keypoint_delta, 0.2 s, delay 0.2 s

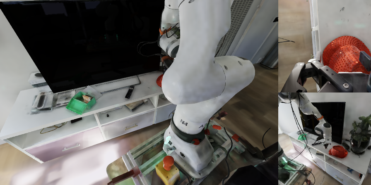R 221 576 793, -24 96 14, -31 -21 93, 80. Camera 898, 0 68 73, 100 0 0

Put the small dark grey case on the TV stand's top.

R497511419448496532497468542
